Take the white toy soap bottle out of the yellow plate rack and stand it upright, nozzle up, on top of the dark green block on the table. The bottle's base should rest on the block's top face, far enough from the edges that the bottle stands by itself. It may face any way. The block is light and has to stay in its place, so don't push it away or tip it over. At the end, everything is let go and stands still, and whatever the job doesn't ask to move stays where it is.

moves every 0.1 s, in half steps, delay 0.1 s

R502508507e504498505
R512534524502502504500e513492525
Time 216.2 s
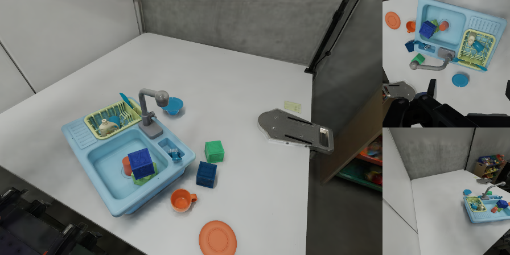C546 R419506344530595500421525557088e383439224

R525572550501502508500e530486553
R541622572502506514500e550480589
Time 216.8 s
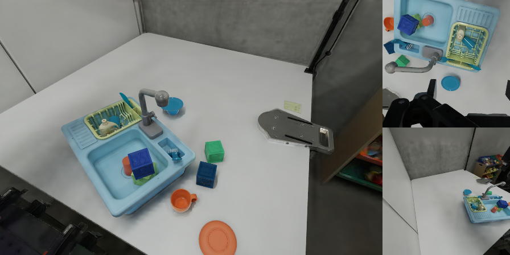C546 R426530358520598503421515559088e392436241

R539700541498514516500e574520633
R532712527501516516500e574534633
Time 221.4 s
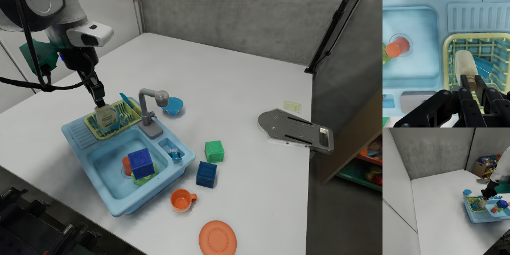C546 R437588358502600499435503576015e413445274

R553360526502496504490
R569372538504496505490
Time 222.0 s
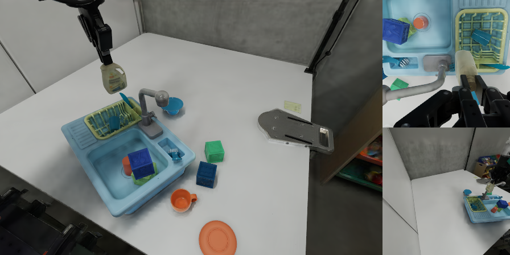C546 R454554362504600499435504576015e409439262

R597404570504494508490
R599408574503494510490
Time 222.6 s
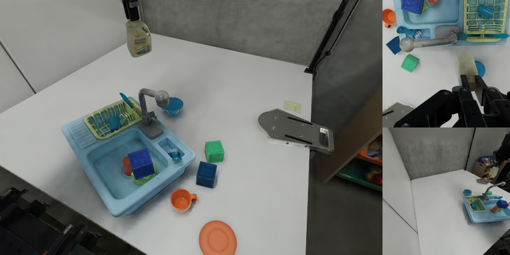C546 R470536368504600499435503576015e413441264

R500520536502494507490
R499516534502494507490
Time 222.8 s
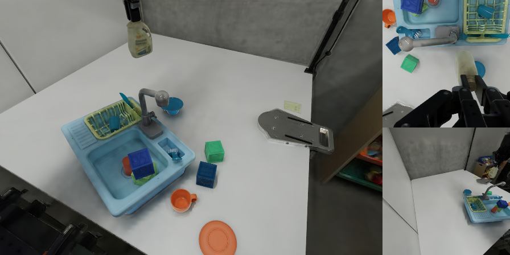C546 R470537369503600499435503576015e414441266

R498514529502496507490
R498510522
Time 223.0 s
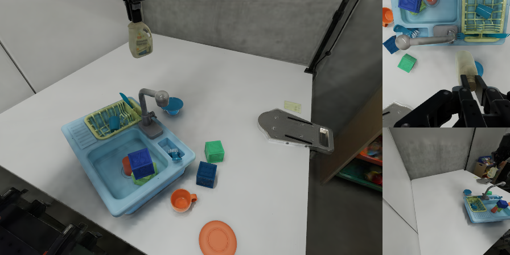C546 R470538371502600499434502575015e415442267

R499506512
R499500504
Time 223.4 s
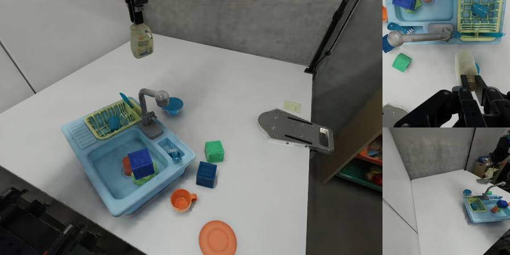C546 R471539373500600500433500575015e416443269

R496496495
R496498495
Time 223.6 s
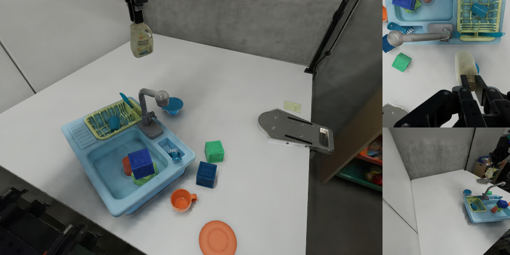C546 R471538373500600500433500574015e416443269

R496498495
R499498494
R499498494
R499498494
R499498494
R525524494500506500490e509504505
R588588487503524502490e544526531
R674678468503548502490e592560564
R661668475503542502490e589558561
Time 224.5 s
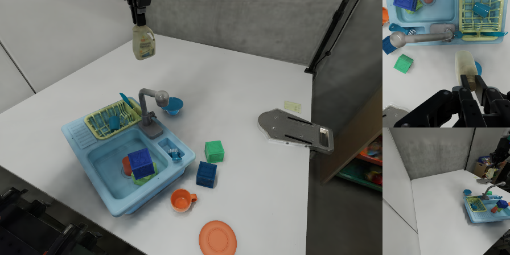C546 R475542371500600500437500578015e418444270

R706736449502556501490e623592580
R643674472503540500490e592574561
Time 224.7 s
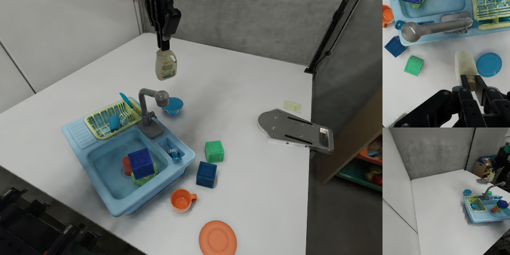C546 R492560365498600499450500586015e427449275

R671706442502550497490e609598562
R672714421501554496490e612610554
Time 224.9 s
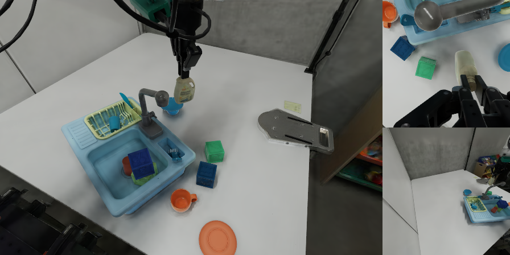C546 R503574359498600499460500591015e434455279

R635664440502542494490e585588540
R608636449499532494490e571578532
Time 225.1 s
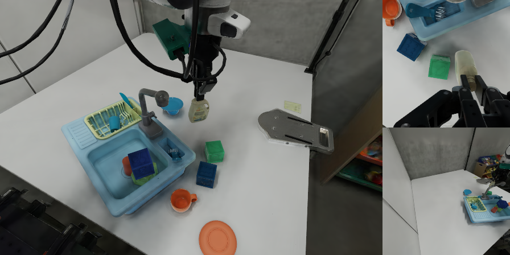C546 R512585353498600499469500595015e439459281

R561576486502518494490e541552522
R533534510502510494490
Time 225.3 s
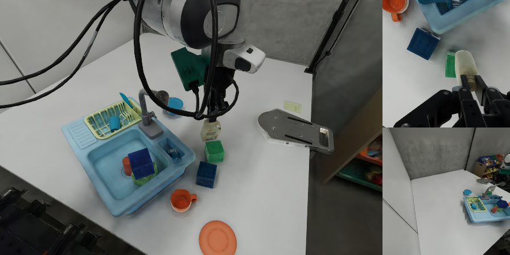C546 R520597347499600498477501597015e444465283

R518512519504506495490
R514504518502504497490
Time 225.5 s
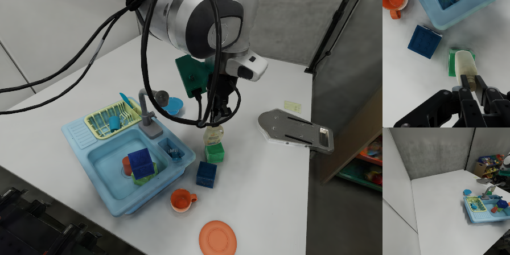C546 R521597347499600499478501598015e445466283

R512508514
R509510512
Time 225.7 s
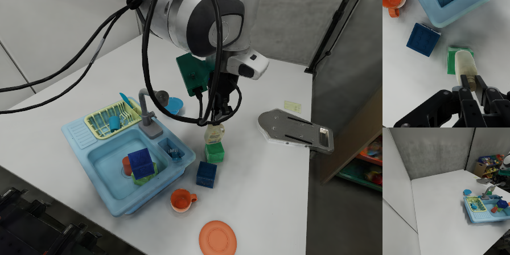C546 R521596348499600499478501598015e445466283

R507512511
R505514509
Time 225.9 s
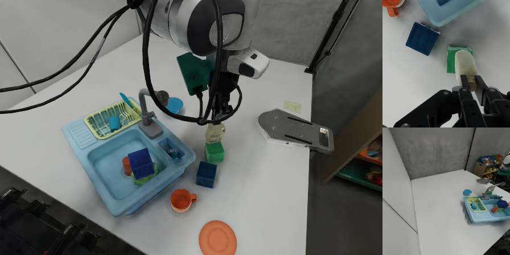C546 R521597348500600499479501598015e446466283

R505510506
R505506504
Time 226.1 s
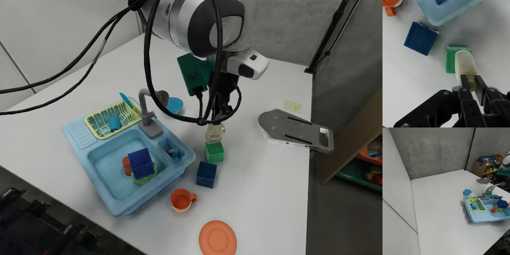C546 R522597349500600499479501598015e446467284

hold
hold
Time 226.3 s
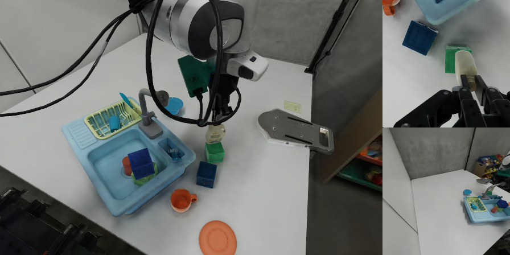C546 R522598349500600499479501598015e446468284

hold
hold
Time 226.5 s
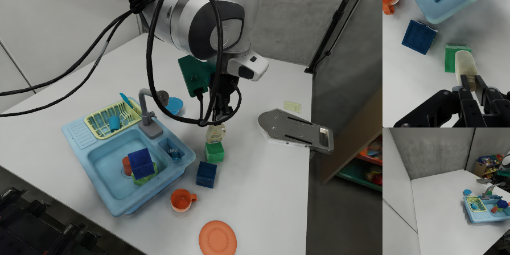C546 R522598350500600500479500598015e446468284

R498498496
R498498496
R498498496
R498498496
R498498496
R498498496
R502510494
R505520494
R506530492
R508536493
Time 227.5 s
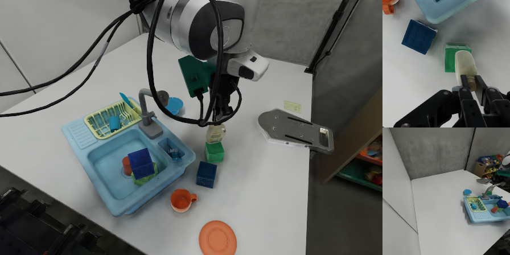C546 R522599349500600499479501598015e447468284

R506536495
R507528498
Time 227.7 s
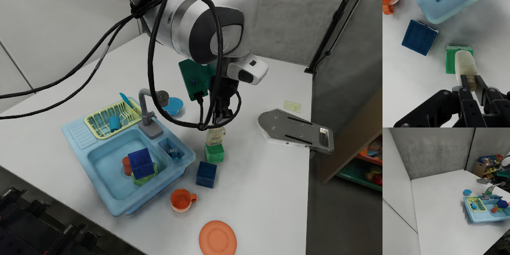C546 R522601349500600499480501598015e447469285

R507524501
R507522501
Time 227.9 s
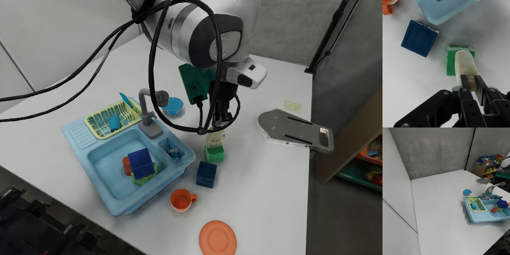C546 R522603348500600499480501598015e448470285

R509518502
R509518502
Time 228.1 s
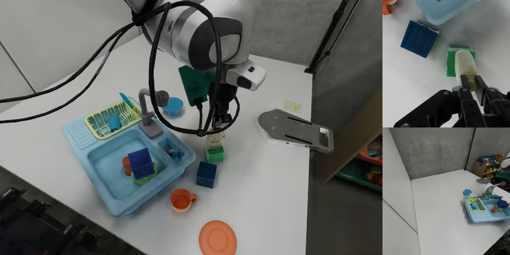C546 R522604348500600499480501598015e448470285

R509518502
R509516502
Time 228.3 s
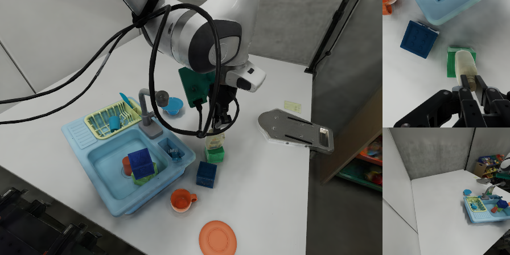C546 R522605348500600499480501598015e448471286

R509516502
R509512502
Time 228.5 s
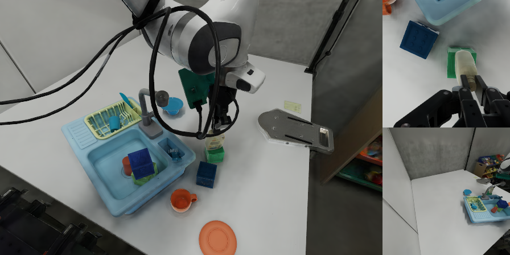C546 R522605348500600499480501598015e448471286

R509510502
R509508505
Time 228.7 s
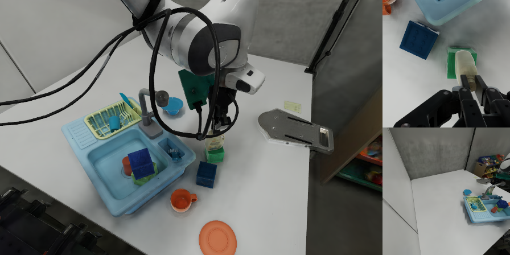C546 R522606348500600499480501598015e448471286

R509508505
R508508503
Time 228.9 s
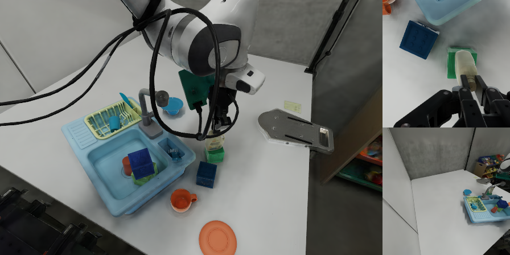C546 R523606348500600499480501598015e448472286

R506506502
R503504502
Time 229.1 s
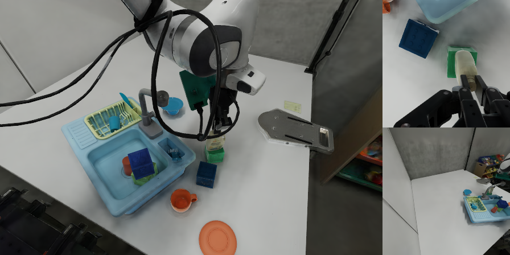C546 R523607348500600499480501598015e449472286

hold
hold
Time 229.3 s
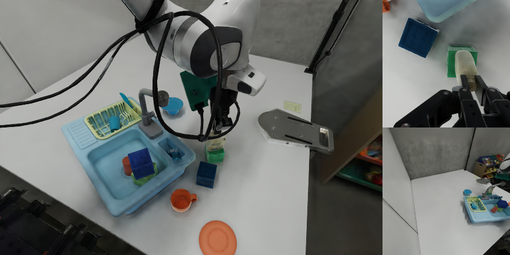C546 R523607349500600499480501598015e449472286

hold
hold
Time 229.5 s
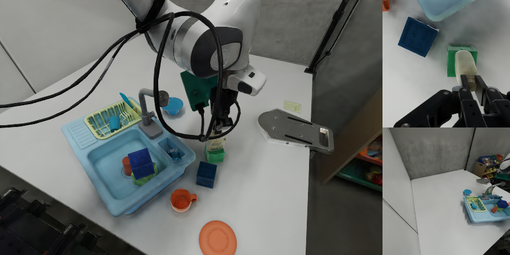C546 R524607349500600499479501598015e449473286

hold
R497498500500500500540
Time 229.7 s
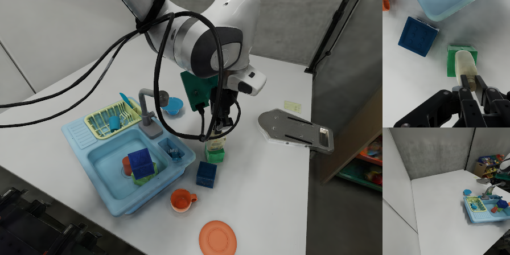C546 R524607349500600499479501598015e449473286

R497498500500500500540
R498498499500500500540
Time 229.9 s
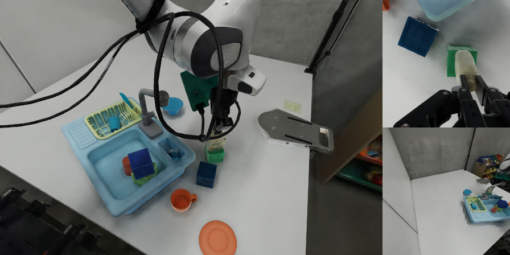C546 R523607349500600499479501598026e449473286

R498498499500500500540
R498488499500500500540
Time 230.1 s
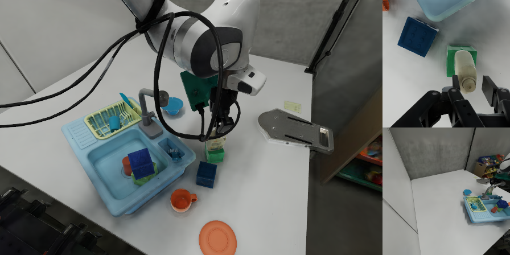C546 R523607349500600499479501598041e449473286

R498478499500500500540
R498454499500500500533
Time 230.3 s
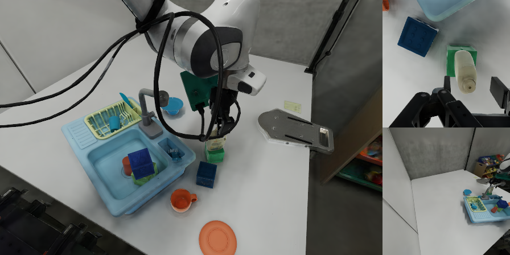C546 R524607349500600500479501598065e449473286

R497432498500500500523
R495408494500500500513
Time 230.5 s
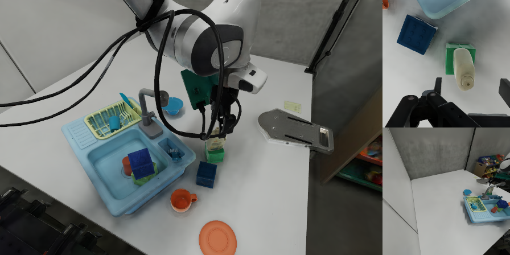C546 R524605350501600500479500598080e449472286

R489392489
R482394484
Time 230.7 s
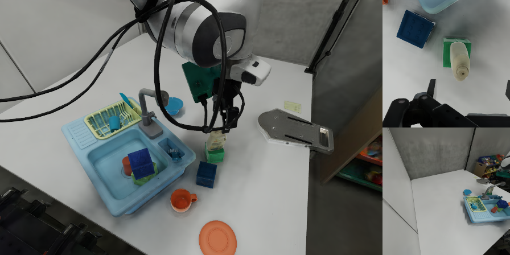C546 R526598351503600502479499598088e447469284

R479402478494500505500
R477434477494500505500
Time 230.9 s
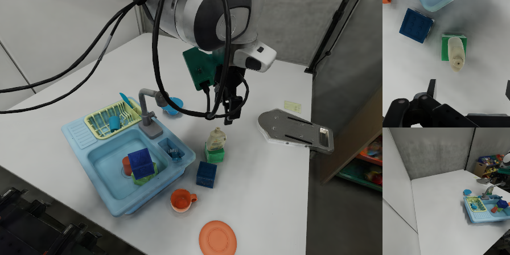C546 R526590352503600502479498598088e445466283

R478462476494500505500
R478484476495500504500
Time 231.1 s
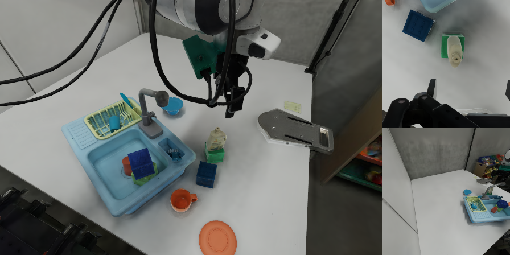C546 R526586352502600502479498598088e444464282

R478496476495500504500
R480496477495500504500
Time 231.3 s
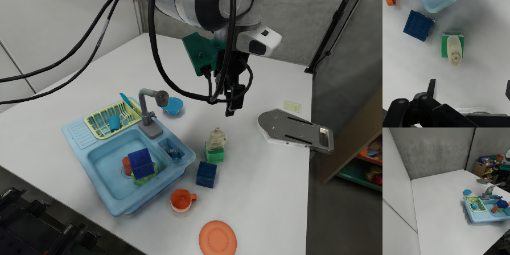C546 R526586351502600502479499598088e444464282

R482494478495500504500
R485490481
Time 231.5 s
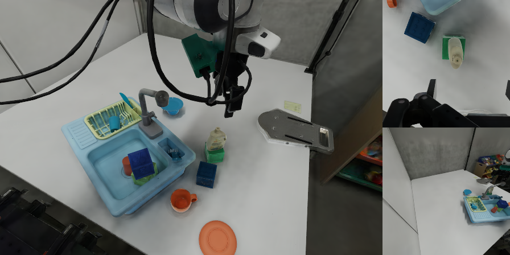C546 R525587351501600501479499598088e444463281

R489488484
R496490489
